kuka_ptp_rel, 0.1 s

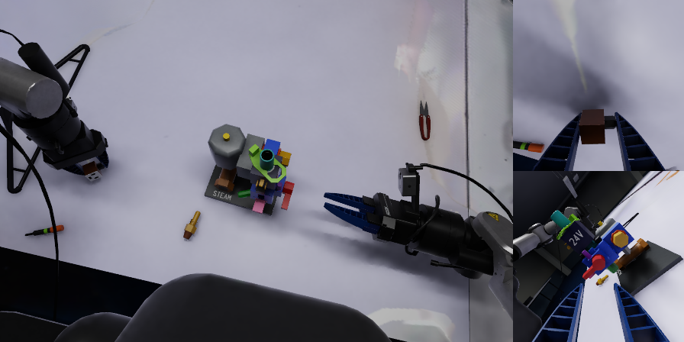R joints -33 -61 52 -72 7 -74 10, 345 -115 125, 8 100 4, 70 -3 -71, 39. L joints -54 85 -60 -86 98 78 40, 340 409 32, -9 -7 -99, 61 -79 0, 42. Camera 127 -17 776, 36 8 -93, 22 -98 0

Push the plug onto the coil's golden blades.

R: GRIP(39.9)
L: PTP_REL {A1 -1.17, A2 -1.83, A3 0.04, A4 1.73, A5 1.08, A6 2.62, A7 -2.38}
L: GRIP(0.0)
